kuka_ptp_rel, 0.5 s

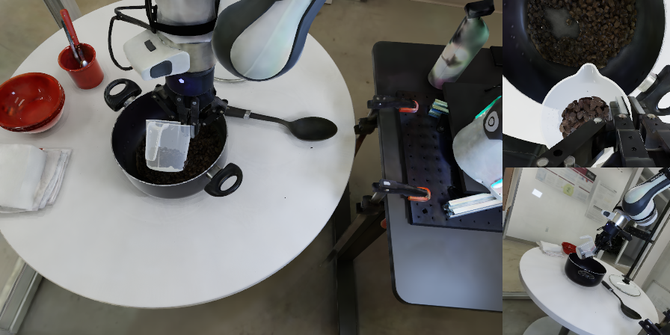R joints -36 25 34 -129 -9 156 -79, 567 20 200, 11 18 -98, -99 14 -9, 7. Camera 431 378 775, 3 -45 -89, -100 -7 0

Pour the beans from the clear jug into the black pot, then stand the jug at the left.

PTP_REL {A1 1.13, A2 1.12, A3 -1.06, A4 1.81, A5 -1.06, A6 -0.52, A7 0.44}
GRIP(0.0)
